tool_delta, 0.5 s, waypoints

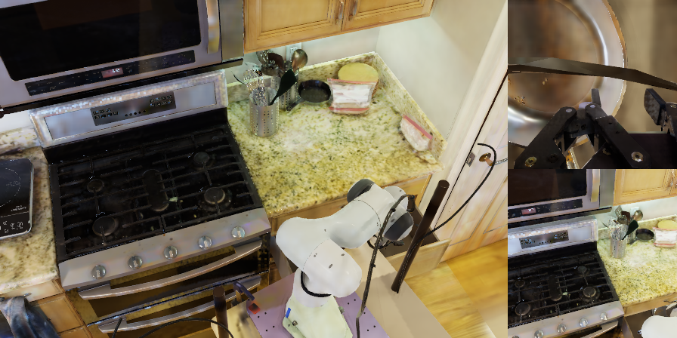R 478 1883 1128, -9 99 14, 23 15 -96, 52. Camera 1556, 0 76 65, 100 0 0

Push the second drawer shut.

R538515423476517531501
